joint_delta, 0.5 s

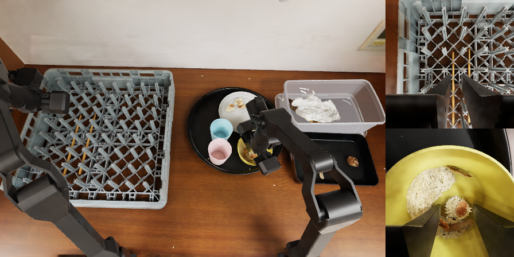R joints 12 112 78 -57 -1 80, 340 -166 24, -3 0 -100, -93 -38 2, 43. L joints 32 127 132 -76 12 33, 434 477 200, 38 0 -92, -3 -100 -1, 13. Camera 56 40 805, 44 0 -90, 0 -100 -1

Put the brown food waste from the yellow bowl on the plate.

R500499500500501500479 L500500500500500500501
